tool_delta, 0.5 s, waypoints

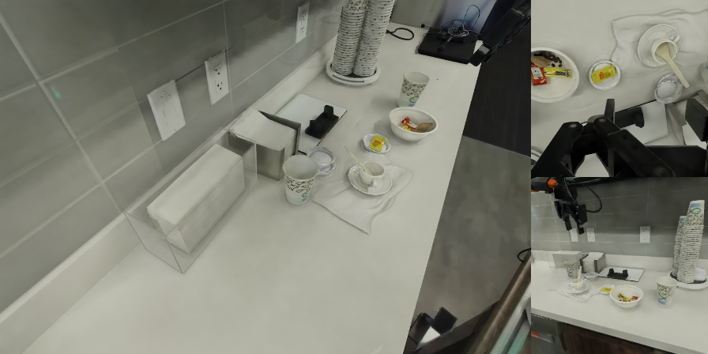R 452 266 587, -29 96 6, -73 -18 -66, 69. Camera 606, 1 73 68, 100 -1 0

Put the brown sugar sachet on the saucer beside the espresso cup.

R483437558502509462485
